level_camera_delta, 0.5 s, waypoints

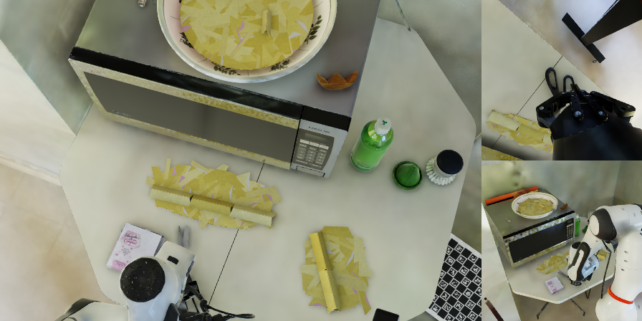R -163 1186 111, 0 100 -1, -95 0 -32, 7. Camera 1218, -2 94 34, 100 2 0

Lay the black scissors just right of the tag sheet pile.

R502516502501500500513
